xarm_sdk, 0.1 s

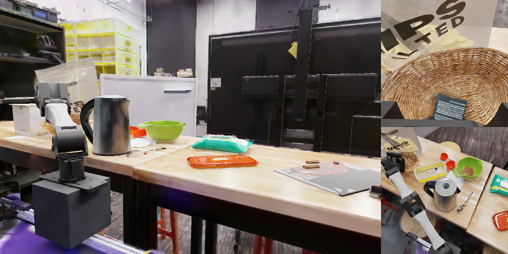R 398 570 56, 82 34 -46, 33 -94 -12, 44. Camera -469 -600 252, 88 45 -14, 46 -89 2
arm.set_servo_cartesian([397.9, 570.5, 55.6, -165.8, -62.0, 6.5])
arm.set_gripper_position(507)

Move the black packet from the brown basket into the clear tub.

arm.set_servo_cartesian([398.0, 570.6, 73.1, -162.5, -63.0, 3.6])
arm.set_gripper_position(444)
